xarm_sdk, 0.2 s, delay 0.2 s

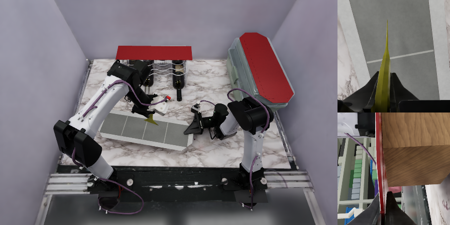R 223 -47 68, -10 99 -5, 0 -5 -100, 4. L 244 122 204, -19 -47 -86, -93 37 0, 7. Camera -110 43 852, 49 -1 -87, -1 -100 0
right.set_servo_cartesian([222.7, -47.2, 67.8, -92.6, 0.2, 5.9])
right.set_gripper_position(34)
left.set_servo_cartesian([244.2, 121.9, 203.8, -179.9, -30.1, -111.9])
left.set_gripper_position(70)

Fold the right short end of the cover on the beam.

right.set_servo_cartesian([224.0, -46.8, 93.8, -91.7, 0.7, 5.1])
right.set_gripper_position(0)
left.set_servo_cartesian([247.2, 121.8, 202.9, -179.6, -29.9, -111.9])
left.set_gripper_position(0)
